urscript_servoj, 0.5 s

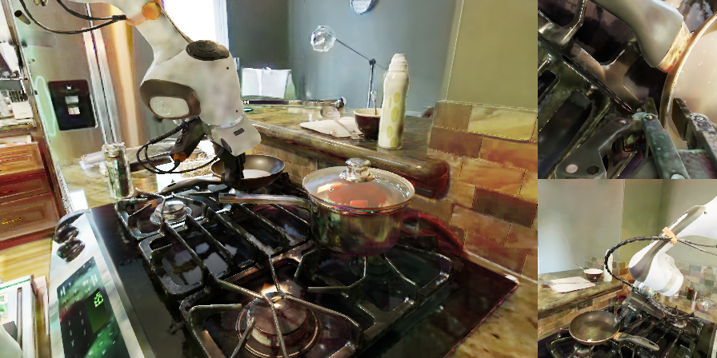R joints 11 3 2 -142 57 162 5, 533 124 87, 34 34 -88, 62 62 48, 21. Camera 179 -530 377, 52 77 -36, 83 -56 -2
servoj([0.1841, 0.0503, 0.0406, -2.4770, 0.9898, 2.8192, 0.0909])
rq_move(194)

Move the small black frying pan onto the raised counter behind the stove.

servoj([0.1859, 0.0558, 0.0401, -2.4663, 0.9790, 2.8214, 0.1020])
rq_move(255)
